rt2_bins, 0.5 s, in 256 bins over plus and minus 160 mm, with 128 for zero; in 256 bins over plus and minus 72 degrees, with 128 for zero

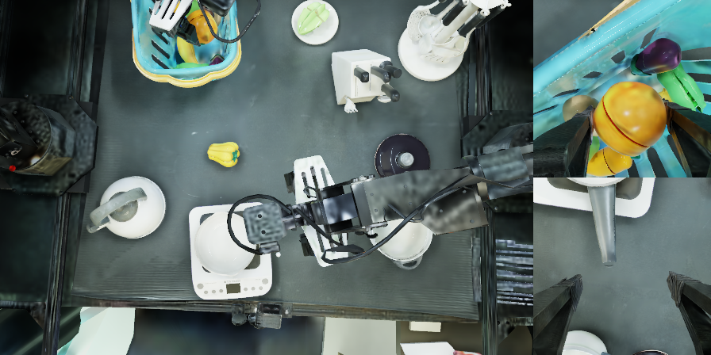R -118 -35 133, -7 27 -96, 97 26 0, 70. L 228 154 85, -12 -25 -96, -92 39 2, 58. Camera -119 21 706, 10 0 -99, 4 -100 0

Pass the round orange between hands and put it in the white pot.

0 179 95 212 174 139 114 1 77 86 206 117 93 94 87
